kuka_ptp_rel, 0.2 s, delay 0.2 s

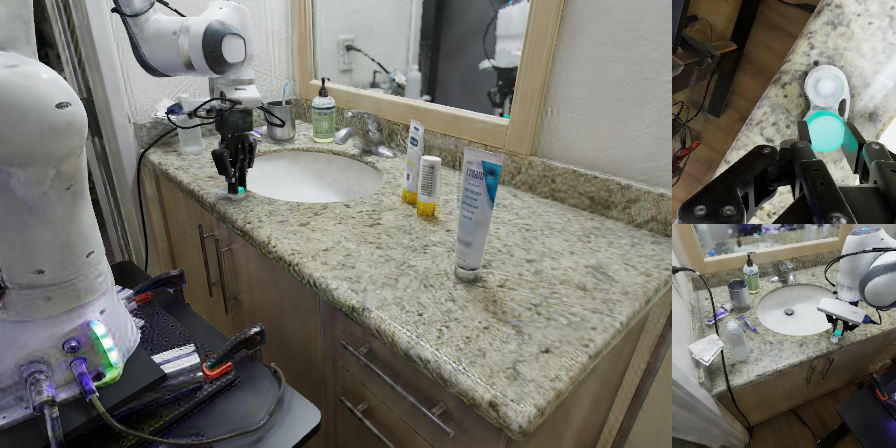R joints -1 2 24 -147 -2 142 90, 385 161 28, -11 -5 -99, 91 39 -12, 29. Camera -104 -575 375, 65 61 -45, 68 -73 0

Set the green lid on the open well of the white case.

PTP_REL {A1 0.01, A2 -0.14, A3 0.01, A4 -0.03, A5 0.06, A6 -0.09, A7 -0.01}
GRIP(5.4)
